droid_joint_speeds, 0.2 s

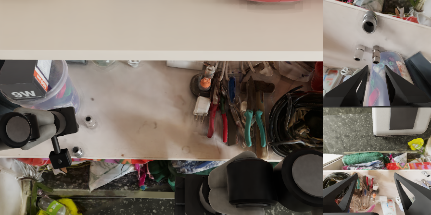R joints -17 82 -16 -141 -20 -49 -87, 304 -200 208, -3 -3 -100, 3 100 -3, 89. L joints -79 19 -114 -64 -34 -5 -26, 523 162 85, 43 9 -90, -21 98 -1, 39. Camera 250 -113 737, 44 2 -90, 1 -100 -1

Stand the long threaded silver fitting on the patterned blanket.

[0.00, 0.00, 0.00, 0.00, 0.00, 0.00, 0.00, 0.00, 0.05, -0.03, 0.01, 0.06, -0.02, 0.00, 0.02, 0.57]
